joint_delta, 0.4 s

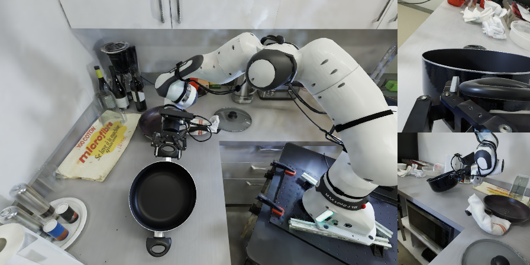R joints -11 56 8 -77 46 83 23, 575 164 185, -47 82 -33, 79 56 27, 85. Camera 225 505 760, 38 -63 -68, -86 -52 0

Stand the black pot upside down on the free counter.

R514463531436492518337460
